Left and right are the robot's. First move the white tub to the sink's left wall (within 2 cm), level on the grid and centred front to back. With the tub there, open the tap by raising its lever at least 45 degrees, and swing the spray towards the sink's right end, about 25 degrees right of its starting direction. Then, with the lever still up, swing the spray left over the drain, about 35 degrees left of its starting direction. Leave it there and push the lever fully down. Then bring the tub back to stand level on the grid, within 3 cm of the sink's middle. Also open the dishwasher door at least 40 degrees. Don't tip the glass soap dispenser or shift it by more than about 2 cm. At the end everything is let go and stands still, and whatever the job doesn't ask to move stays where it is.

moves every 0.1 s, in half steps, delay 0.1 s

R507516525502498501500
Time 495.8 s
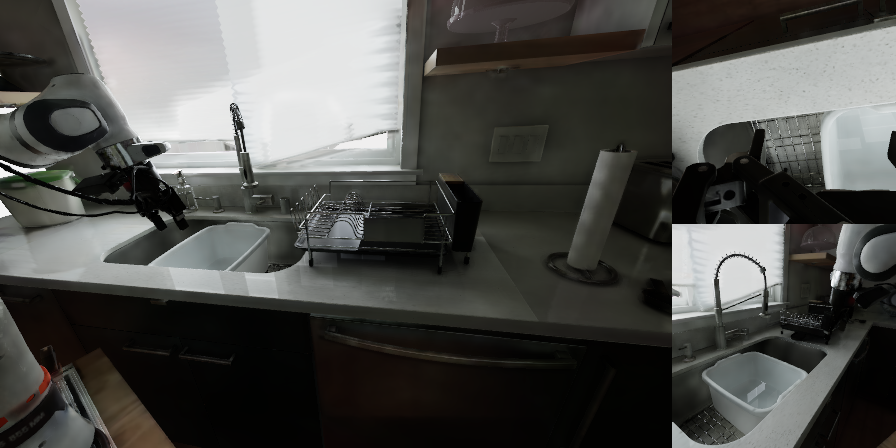C523 R398565406523597508411517543088e341479291

R514532549506494502500
R521546572507492503500
R519542562505492504500
R524546567505492504494
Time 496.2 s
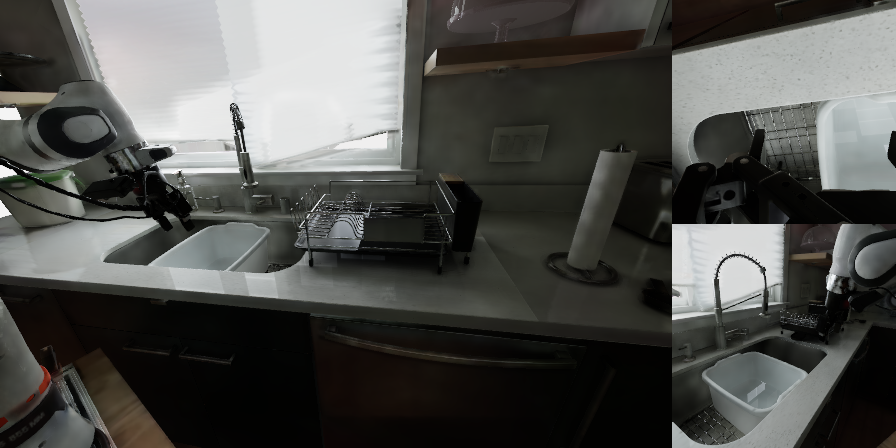C523 R399568412522597512410515542088e343476295

R529542575507492505494
R535542587509490504500
R530532572506490502500
R531536574505490504500
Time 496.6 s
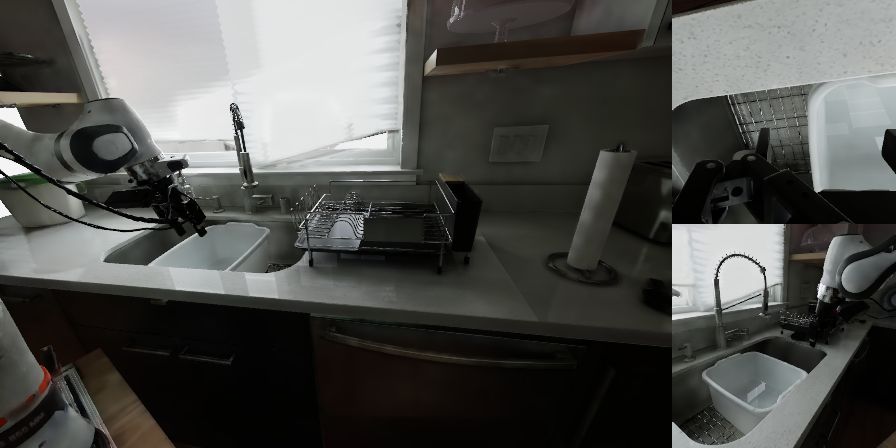C523 R401576421520597516409512540082e349472305

R534538579506490502500
R536542589507488503500
R532534572506490502500
R535538576506490502494
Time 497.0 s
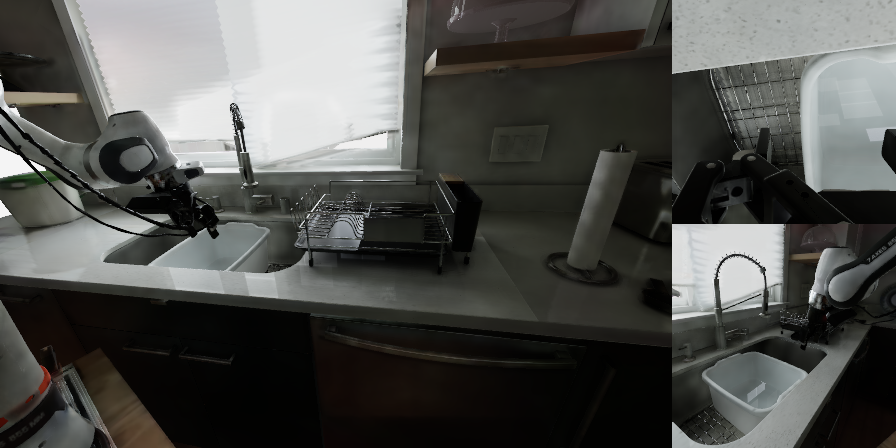C523 R403582430517597520407509537082e355469317

R537540581507490503494
R539544588508488501500
R534536573506490501500
R535538576506490501500
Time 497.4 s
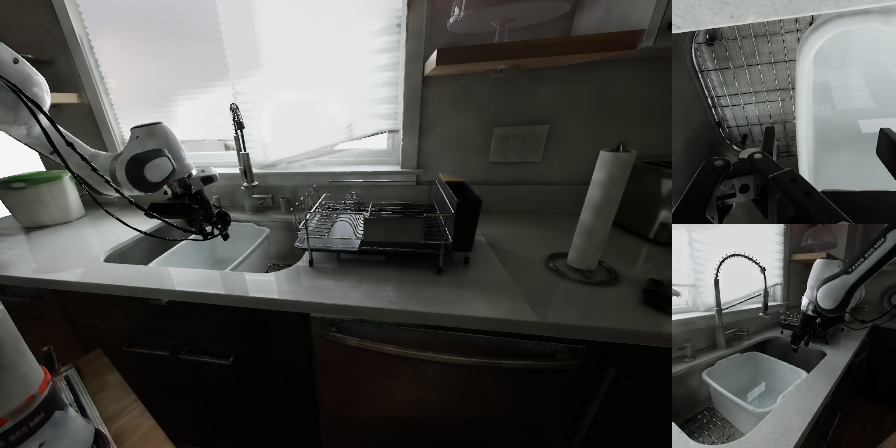C523 R406588440514596524406505534076e362469328

R537540581506488501500
R538542586508488501500
R534536573506490501500
R532536568506490501494
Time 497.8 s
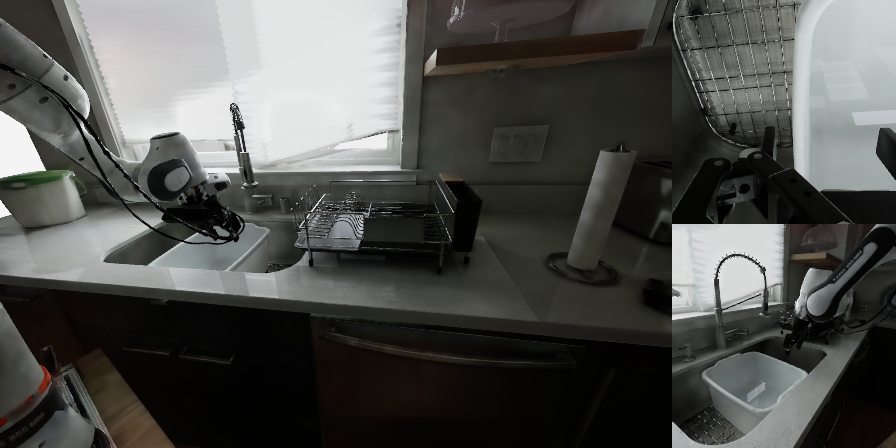C523 R409593449512595527405503530076e369470339

R530530563506492501494
R528524557506492501500
R525520550506494501500
R522516544506494501500
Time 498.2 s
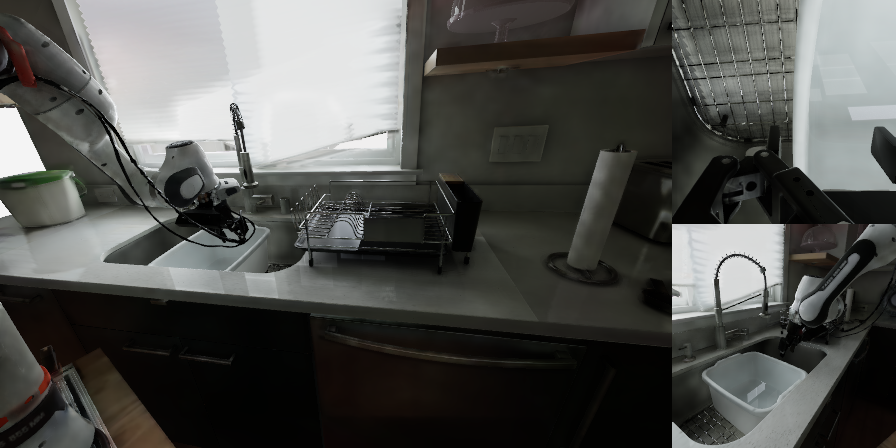C523 R412598456510595530404502527069e374473347

R518512538504494500500
R518508534504496500500
R517506531504496500500
R515506530504496500500
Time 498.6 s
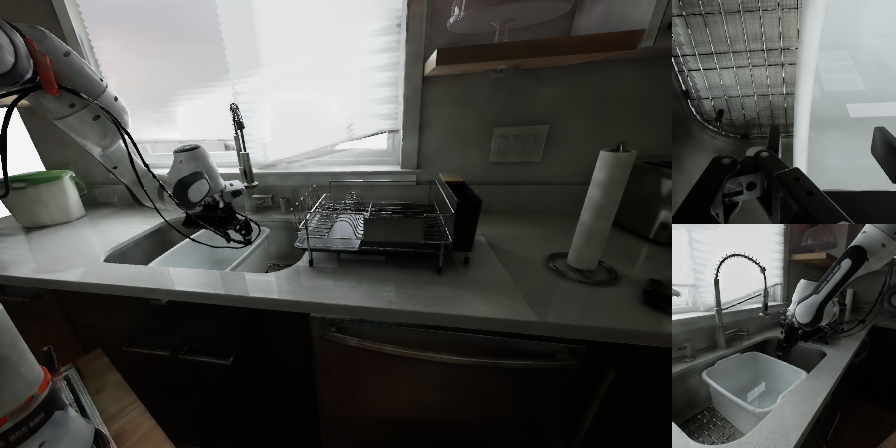C523 R413601460509595531403501526069e377475351

R516506529504496500500
R515504526
R513502521
R513500516
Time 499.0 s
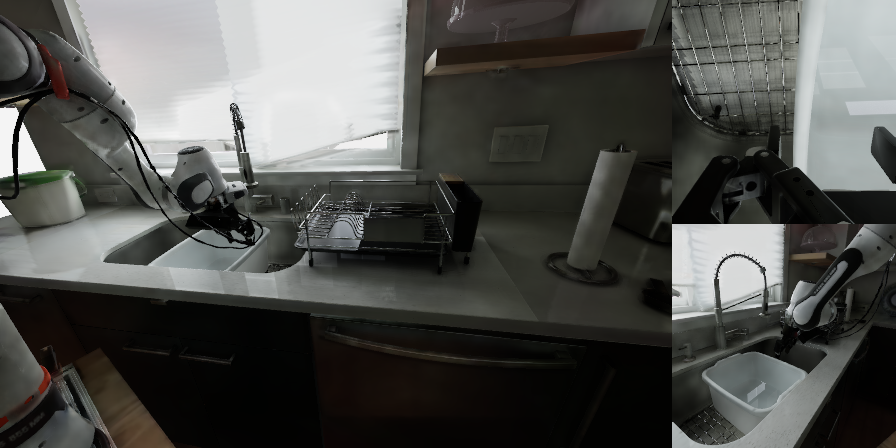C523 R413602462509595532403500525069e378476353

R512498514
R512496512
R511496511
R509496508
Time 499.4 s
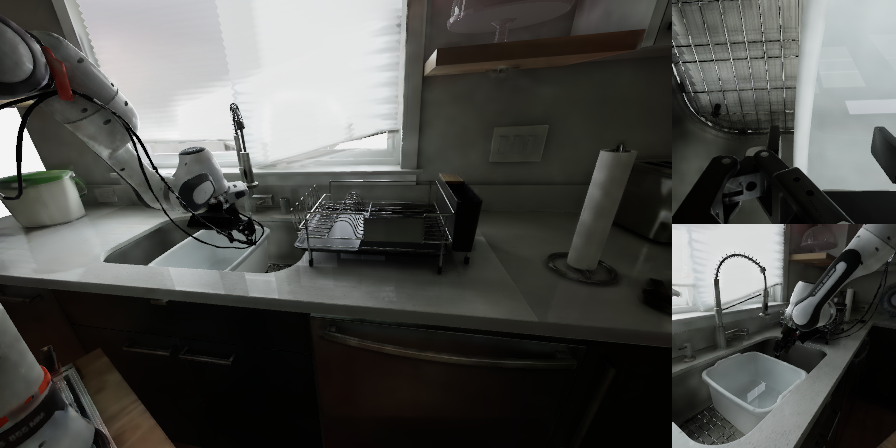C523 R414602463509594532403501525069e379476354

R506498507
R503500503
hold
hold
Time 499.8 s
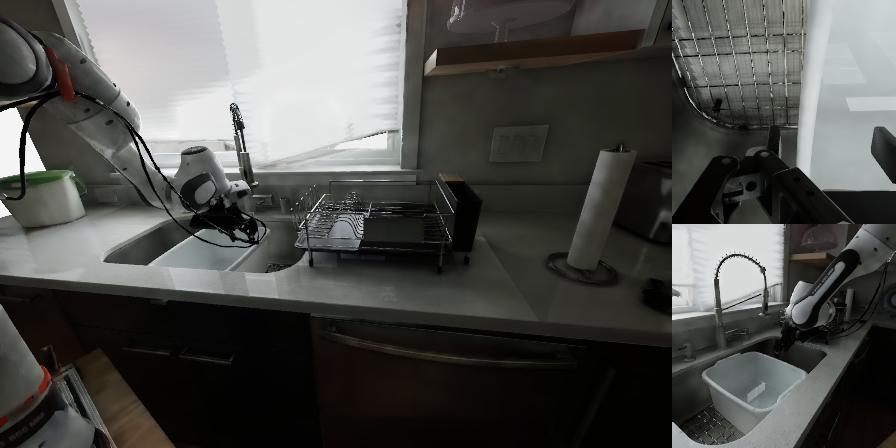C523 R415602464509594533403500524069e379476354

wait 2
R501528509
R504558521
R506584531
R507578529
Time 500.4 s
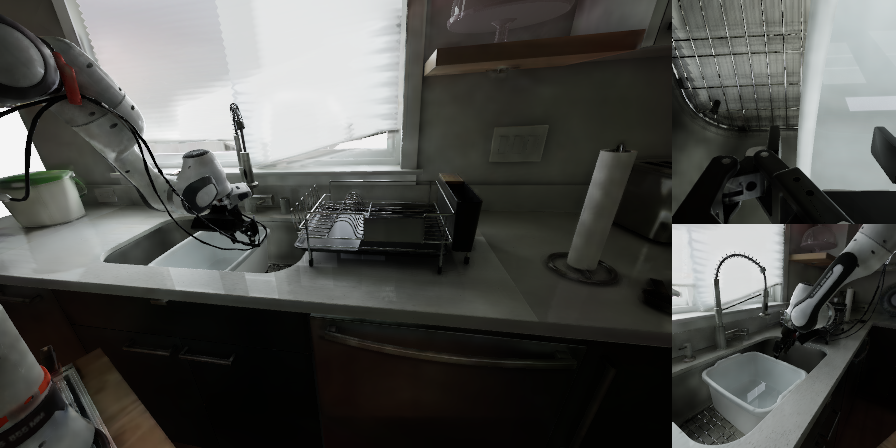C523 R415605465508594533403500524069e381478357

R505568528500498500488
R503554528500500500488
R502532520499500497460
R503516514499500497460
